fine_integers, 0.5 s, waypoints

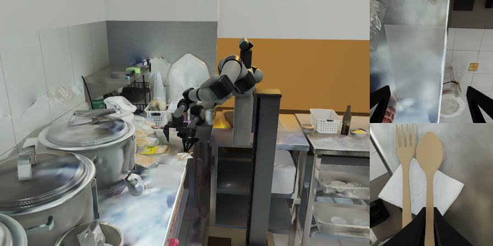R 293 -6 20, 19 36 -91, 89 -45 1, 9. L 307 196 168, 1 2 -100, -100 -4 -1, 89. Camera 19 1730 833, 15 -93 -34, -99 -16 0
29337,-608,2008,-24514,-15110,-5361,862,30677,19614,16791,-22506,21603,58,8946

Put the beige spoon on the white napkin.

29398,-528,2029,-24509,-14976,-5489,2342,30677,19614,16791,-22506,21603,58,8950
